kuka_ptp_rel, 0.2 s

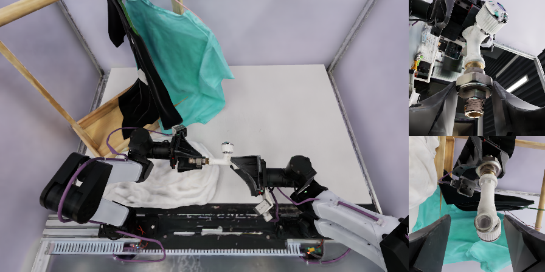R joints 34 51 5 43 -53 -100, 159 -56 190, 4 100 -4, -11 4 99, 66. L joints -20 86 20 66 73 -113, 171 57 205, -6 -100 0, 40 -3 92, 40. Camera -110 13 856, 49 3 -87, 1 -100 -3

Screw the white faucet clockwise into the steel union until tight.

R: PTP_REL {A1 1.93, A2 2.84, A3 0.13, A4 3.08, A5 1.95, A6 -0.90}
R: GRIP(66.4)
L: GRIP(0.0)
